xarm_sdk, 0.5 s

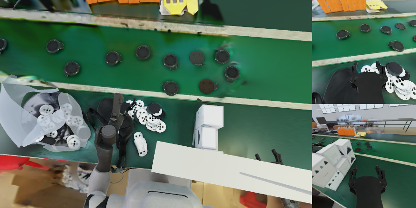R 253 -441 207, 89 35 -29, 36 -93 -3, 72. L 467 229 84, 80 -13 -59, -14 -99 2, 72. Camera 222 43 1205, 20 3 -98, 11 -99 -1
right.set_servo_cartesian([253.1, -441.3, 207.2, -174.3, -73.2, 15.4])
right.set_gripper_position(850)
left.set_servo_cartesian([466.9, 229.1, 83.6, 178.1, -53.9, -6.5])
left.set_gripper_position(850)

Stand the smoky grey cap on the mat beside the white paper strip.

left.set_servo_cartesian([485.6, 173.2, 78.6, 159.4, -46.9, 16.6])
left.set_gripper_position(287)
